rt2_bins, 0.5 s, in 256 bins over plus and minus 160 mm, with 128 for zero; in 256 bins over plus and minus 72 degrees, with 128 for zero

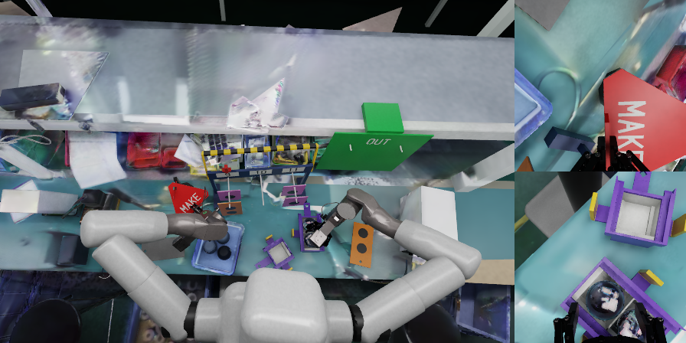R 271 -197 94, -29 29 -91, 72 70 0, 69. L 369 290 138, 45 42 -79, 47 63 61, 5. Camera 77 54 1222, 39 -1 -92, 2 -100 2

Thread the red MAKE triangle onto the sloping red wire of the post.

0 128 128 128 128 128 128 0 137 148 106 140 127 111 255
